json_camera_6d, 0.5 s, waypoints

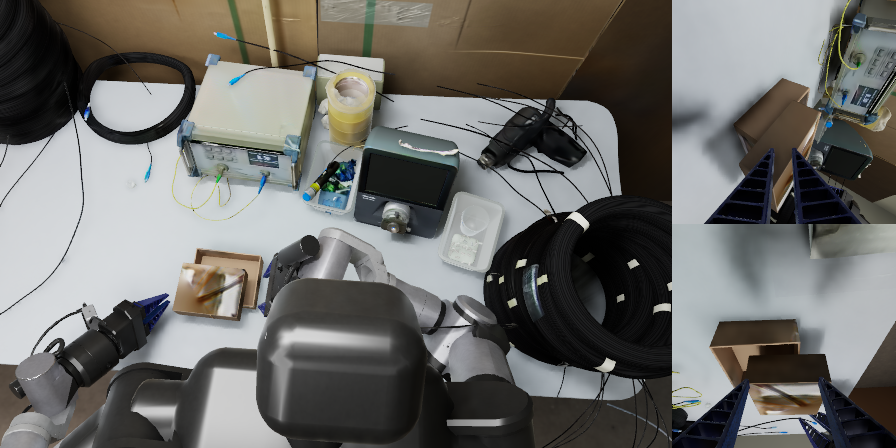R -151 143 1127, -42 27 86, -12 93 -35, 64. L -373 165 1152, 48 -50 72, 5 -81 -59, 19. Camera 1224, 0 -36 -93
{"right": {"position": [-0.151, 0.143, 1.127], "rotation": [0.898, 0.247, 0.364, -0.115, 0.931, -0.348], "gripper": 0.064}, "left": {"position": [-0.373, 0.165, 1.152], "rotation": [-0.875, -0.318, 0.365, 0.047, -0.806, -0.590], "gripper": 0.019}}

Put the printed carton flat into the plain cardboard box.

{"right": {"position": [-0.173, 0.146, 1.127], "rotation": [0.900, 0.242, 0.363, -0.111, 0.932, -0.346], "gripper": 0.064}, "left": {"position": [-0.370, 0.149, 1.156], "rotation": [-0.867, -0.315, 0.386, 0.069, -0.842, -0.535], "gripper": 0.000}}
